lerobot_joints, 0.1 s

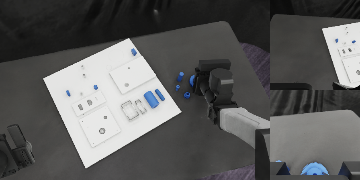R joints -12 107 50 27 2 1, 459 -350 22, 84 -20 -50, -23 -97 0, 30. L joints 1 74 72 -43 0 -1, 334 255 207, 71 1 -70, 2 -100 1, 73. Camera 159 -2 780, 40 -13 -91, -29 -96 1
{"right_j1.pos": -11.8, "right_j2.pos": 107.2, "right_j3.pos": 49.8, "right_j4.pos": 27.5, "right_j5.pos": 1.5, "right_j6.pos": 0.5, "right_grip.pos": 41, "left_j1.pos": 1.1, "left_j2.pos": 73.6, "left_j3.pos": 71.6, "left_j4.pos": -42.9, "left_j5.pos": 0.5, "left_j6.pos": -0.6, "left_grip.pos": 99}

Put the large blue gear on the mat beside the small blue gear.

{"right_j1.pos": -11.8, "right_j2.pos": 107.8, "right_j3.pos": 49.9, "right_j4.pos": 29.1, "right_j5.pos": 0.2, "right_j6.pos": 0.0, "right_grip.pos": 27, "left_j1.pos": 1.1, "left_j2.pos": 73.6, "left_j3.pos": 71.6, "left_j4.pos": -42.9, "left_j5.pos": 0.5, "left_j6.pos": -0.6, "left_grip.pos": 99}
